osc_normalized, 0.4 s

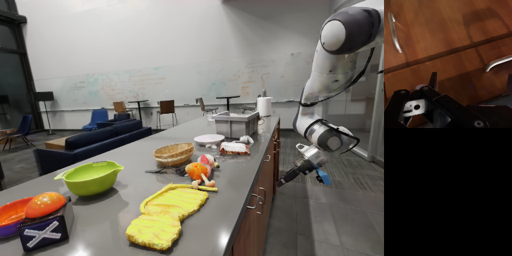R 536 -53 -68, 41 63 -67, -58 74 34, 88. Camera -19 578 372, 90 -38 -20, -40 -91 -7

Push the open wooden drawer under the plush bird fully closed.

done
